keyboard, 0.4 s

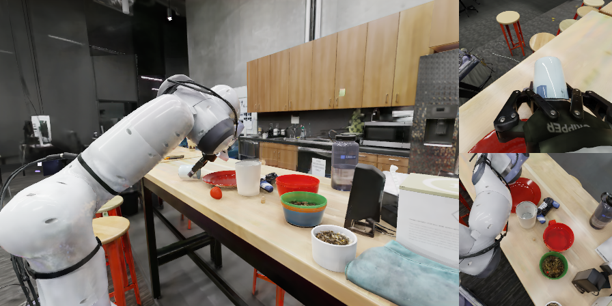R -193 261 1050, -70 71 9, 14 1 99, 73. Camera 289, -1 16 99, 100 4 0

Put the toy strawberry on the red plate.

> f2 s1 z15
